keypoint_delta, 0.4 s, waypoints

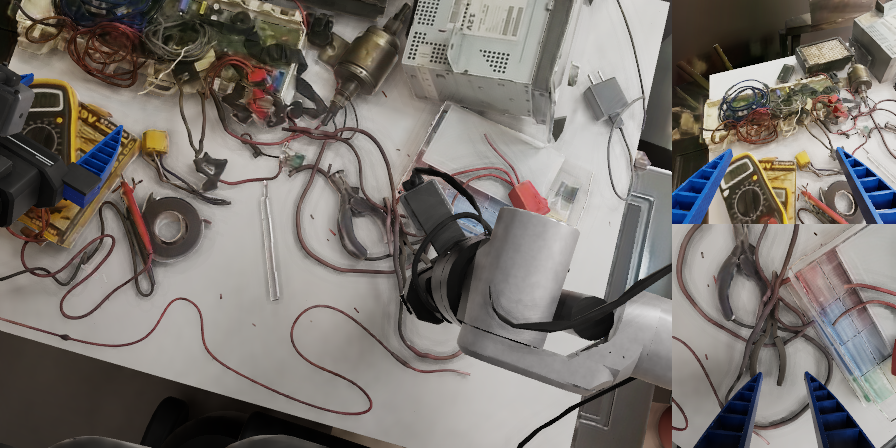R 119 940 96, -10 98 19, 87 -1 49, 42. L -267 807 243, 40 61 69, 86 1 -50, 102. Camera 1000, 0 99 16, 100 0 0

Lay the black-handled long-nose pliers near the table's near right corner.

R495539507512499505488500491
